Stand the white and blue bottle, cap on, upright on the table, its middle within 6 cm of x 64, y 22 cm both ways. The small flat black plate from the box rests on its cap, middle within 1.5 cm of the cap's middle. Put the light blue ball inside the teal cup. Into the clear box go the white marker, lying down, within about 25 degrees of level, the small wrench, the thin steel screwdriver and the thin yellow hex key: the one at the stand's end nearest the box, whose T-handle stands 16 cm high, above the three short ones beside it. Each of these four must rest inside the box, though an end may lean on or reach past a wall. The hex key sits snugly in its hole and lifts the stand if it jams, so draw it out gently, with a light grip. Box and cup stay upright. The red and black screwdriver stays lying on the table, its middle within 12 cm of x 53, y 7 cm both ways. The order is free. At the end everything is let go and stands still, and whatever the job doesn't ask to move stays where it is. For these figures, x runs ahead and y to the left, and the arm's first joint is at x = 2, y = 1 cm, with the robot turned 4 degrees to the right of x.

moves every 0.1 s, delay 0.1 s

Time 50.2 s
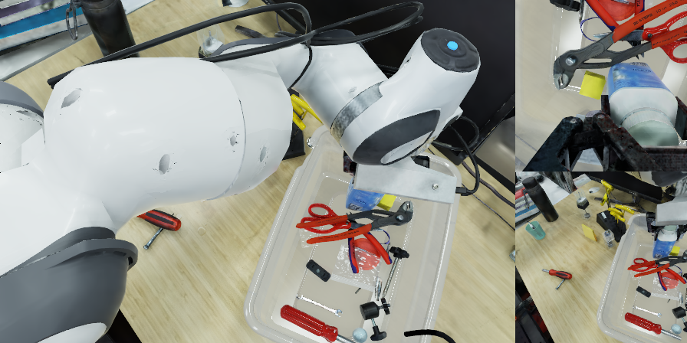C563 R552677336499600502402499522058e455569279

R501501501
R501501501
R501489501
R501478501
R501464501
R500452499
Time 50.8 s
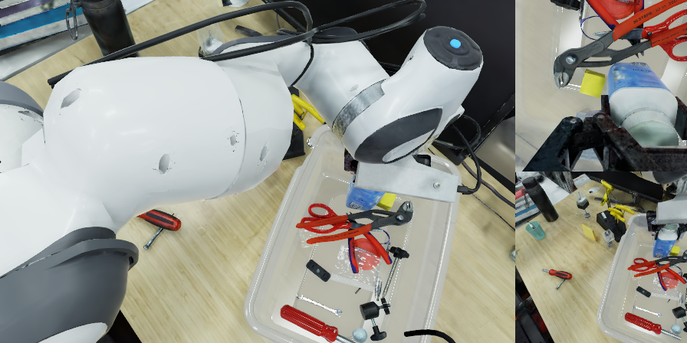C563 R552674337499600503402498522058e455569279

R494437497
R488426495500499499490
R477421497
R468420500500498499490
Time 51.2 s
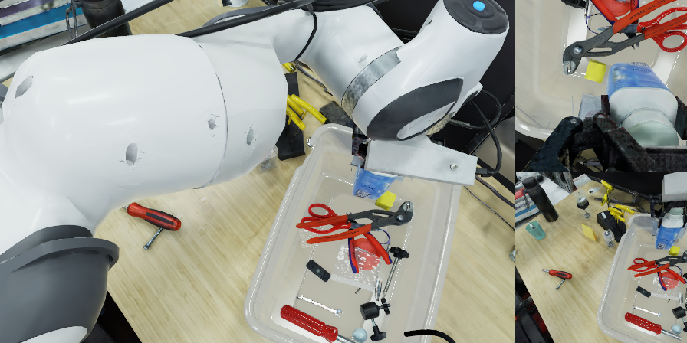C563 R552658337499600503402499521058e452564277

R454429508500497500490
R444439514
R441456515499497500490
R443469515498497499490
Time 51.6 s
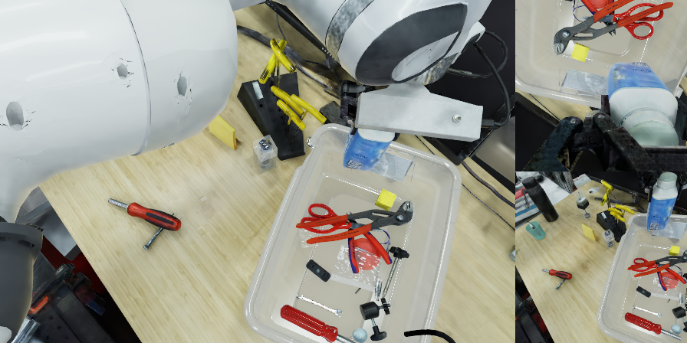C563 R541639344498600504401498516058e444555276

R446478513498497499490
R461485504
R462489503498499498490
R461490505498499498490
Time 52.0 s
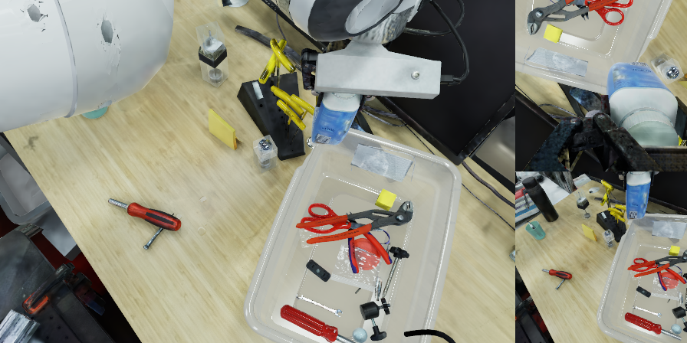C563 R530635350497600504401497510058e438551276

R457490509498499498490
R465490506498500497490
R464491508499500497490
R463493508499500496490
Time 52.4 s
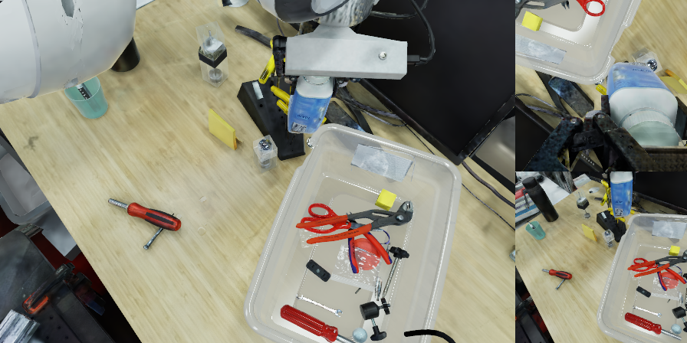C563 R520634356496600503400496506058e434548276

R460494512499499496490
R469495507499500496490
R469496509499500495490
R468498510499500495490
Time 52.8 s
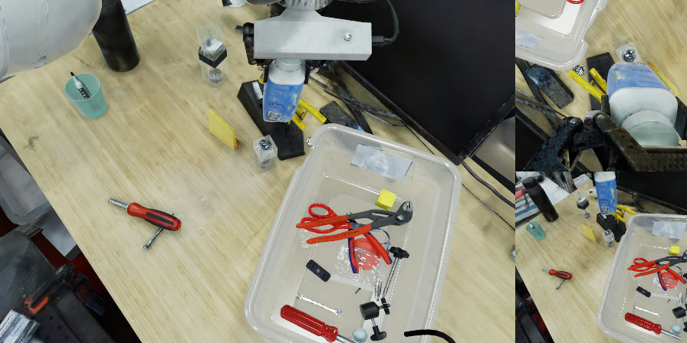C563 R510634362494600503400494502058e430547277

R464499514499500495490
R472498509499501494490
R471499510499500494490
R470500510500500494490
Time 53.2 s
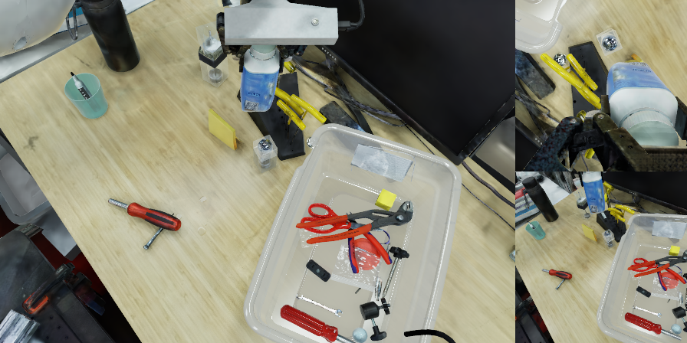C563 R499635369494600502400494498058e428546279

R466501513500499494490
R474500508500500494490
R473502509500500494490
R472504510500499494490
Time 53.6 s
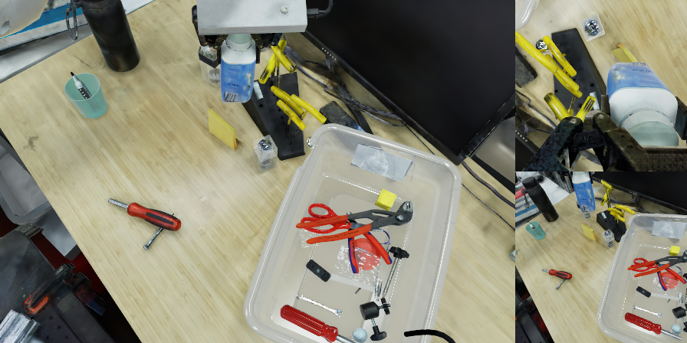C563 R491637375494600502400494495058e426546280

R467506513500499494490
R475503509500500494490
R475507510500499494490
R475510512500498494490
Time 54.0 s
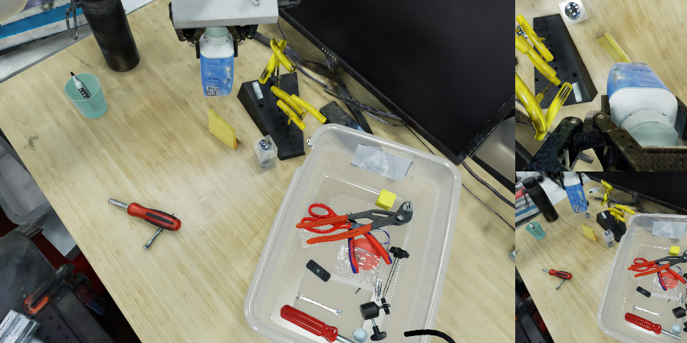C563 R481640381494600501401494491058e424546282

R471514515500497495490
R478512512500499495490
R479517513500500495490
R480521514500501495490
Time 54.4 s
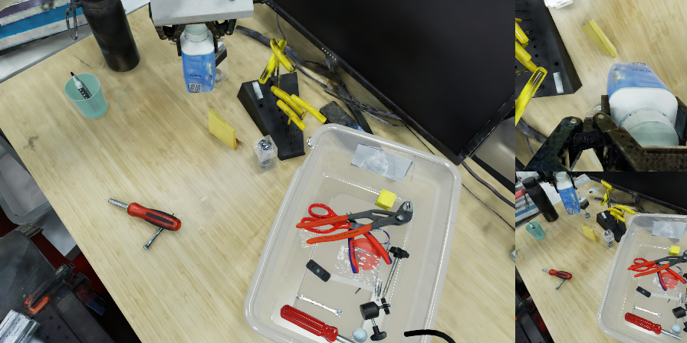C563 R473644386494600500401494486058e422546284

R477526517501501495490
R483520513501501495490
R484524512501501495490
R486528511501502495490
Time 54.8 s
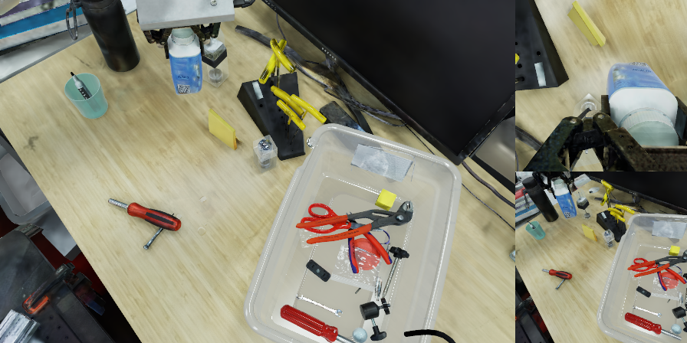C563 R466651391494600500401494484058e422549287

R486532511501502495490
R487538509501502495490
R490538508501501495490
R494532505501501495490
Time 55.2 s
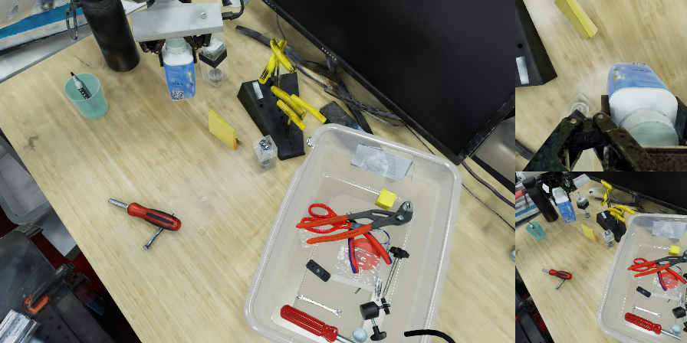C563 R461661394495600500401495484058e423552291

R498526503501501495490
R501520501501502496490
R502515500502502496490
R502512500502502495490
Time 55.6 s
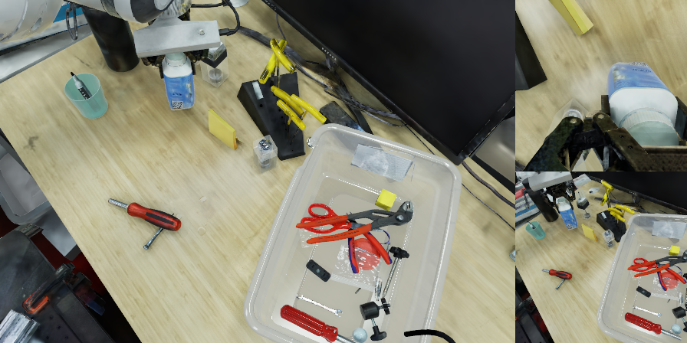C563 R459671395495600499402495483058e425555295

R502510499502502495490
R502508498501502495490
R502505498501502495490
R502505499501502495490
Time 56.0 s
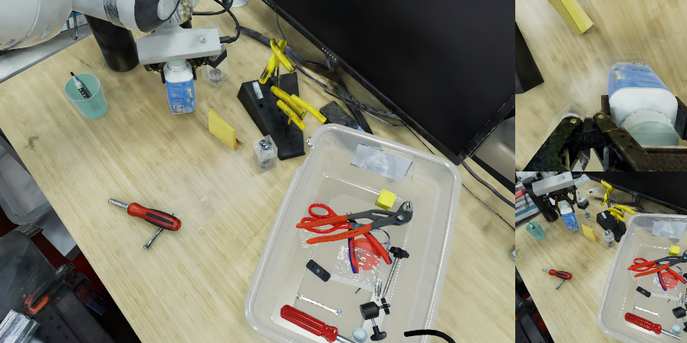C563 R459675396495600500402495483058e426557296

R502505499501502495490
R502506499501502495490
R503504499501502495490
R503503499502502495490
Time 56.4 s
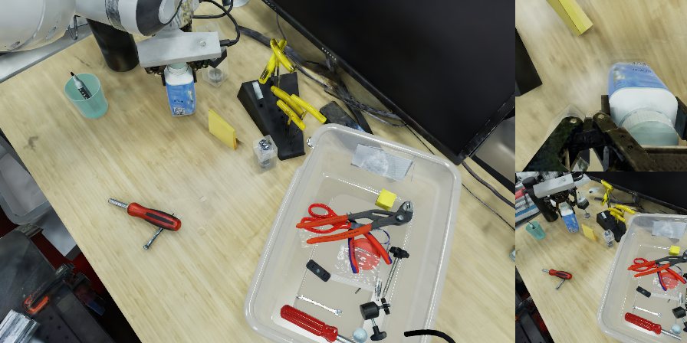C563 R459677396495600499402495483058e426558297

R503503499502502495490
R503503499502502495490
R502503498501502496490
R502503498501502496490
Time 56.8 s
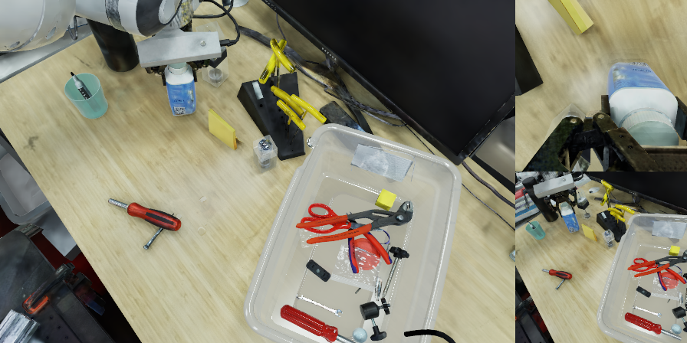C563 R459677396495600500402496483058e426557297

R502503497501501496490
R502503496501501497490
R501502495
R502502495
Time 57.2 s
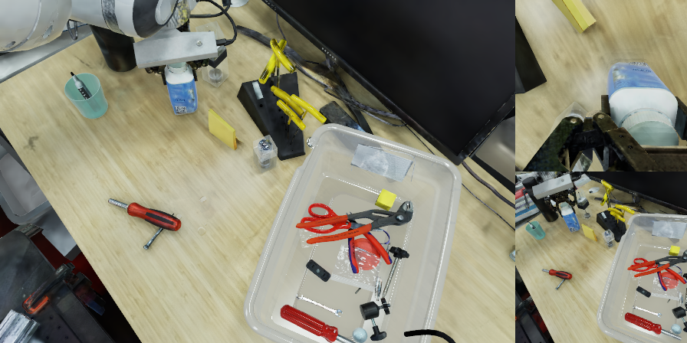C563 R459677396498600501401499484058e426557296

R502502495
R502502495
R502502495
R502502496
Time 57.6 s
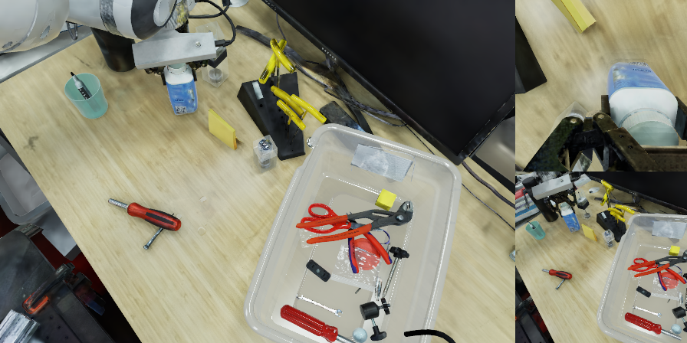C563 R459677396499600502401499484058e425557296

R502502496499500500517
R502502496499500500517
R502502496499500500517
R502501496499500500511
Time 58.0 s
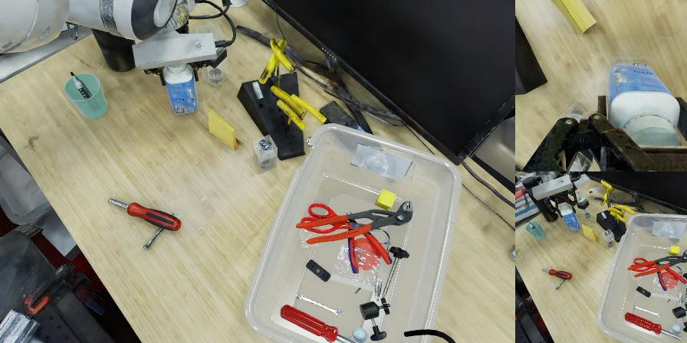C563 R460677396499600502401499484068e425557296

hold
R499498501
R498497501
R498497501
R498497501
R498497501
R499497501
R499498501
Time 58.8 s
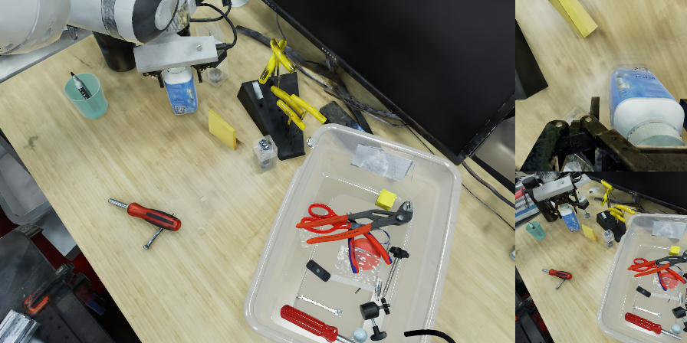C563 R460678395499600501401500485075e425557296

hold
hold
R500489498
R500478498
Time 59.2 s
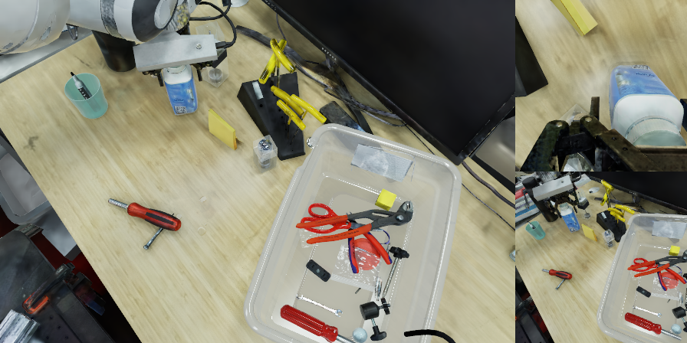C563 R460677396499600501401500484075e425556296

R500466498
R499457498
R497455497501498502500
R495456496503496504500
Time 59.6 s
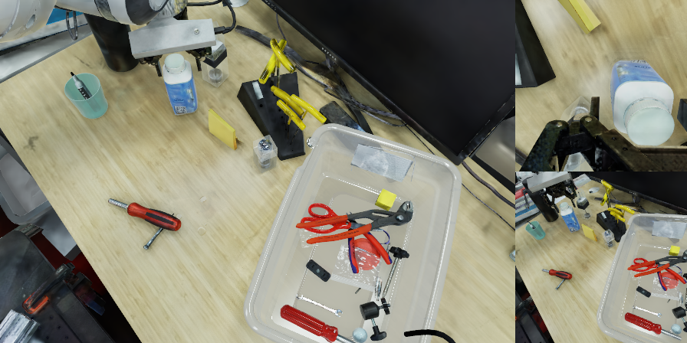C563 R460666396501600501401501484075e423553293

R486461494507490507500
R479465492510485509500
R467477487512481509500
R460487485514480509500
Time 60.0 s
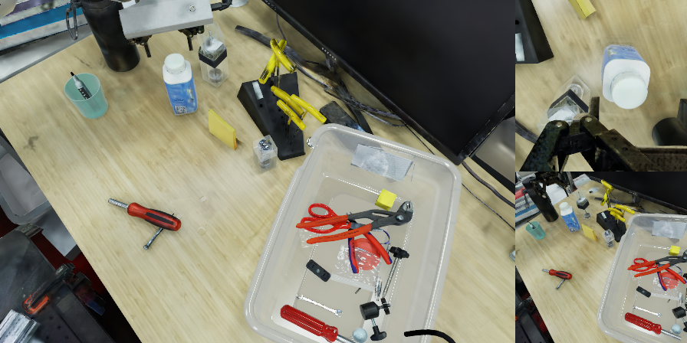C563 R456656397495600507403497476075e421548288

R454498484514481508500
R453505483514482507500
R460507484512485505500
R461509484512486504500
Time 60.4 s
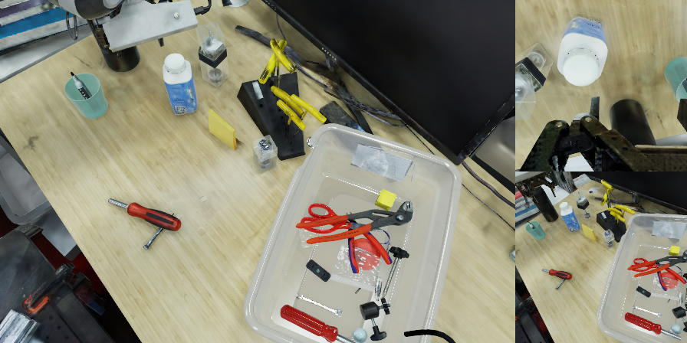C563 R442654396484597518409493458075e417543282

R462509485512486504500
R465509485512487504500
R465511485512487504500
R468512486512488503500
